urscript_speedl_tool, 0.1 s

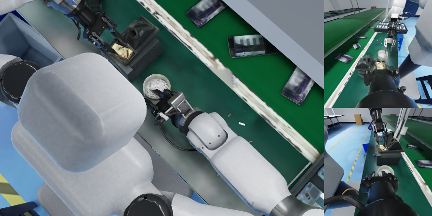R -41 1223 372, -52 67 53, 71 0 70, 29. L -122 1159 494, 62 70 -36, -50 0 -86, 36. Camera 1284, 0 97 26, 100 0 0

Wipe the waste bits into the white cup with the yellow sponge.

speedl(in_tool([-0.006, -0.001, 0.018, 0.00, 0.00, 0.00]), a=5) # right
rq_move(172) # right
speedl(in_tool([-0.007, -0.001, 0.011, -0.02, 0.00, 0.03]), a=5) # left
rq_move(152) # left
